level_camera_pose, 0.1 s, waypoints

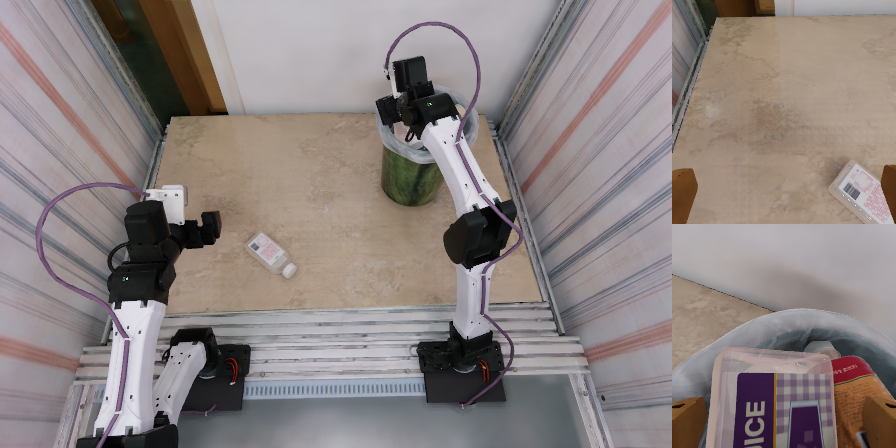R 169 661 715, 6 60 80, 93 -32 17, 79. L -321 705 413, -5 57 82, 100 1 5, 92. Camera 969, 0 87 49, 100 0 0
R542665429506560580593468517079 L420676353495557582600501505092

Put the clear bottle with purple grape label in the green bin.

R542662428506558581594468516079 L420676353495557582600500505092
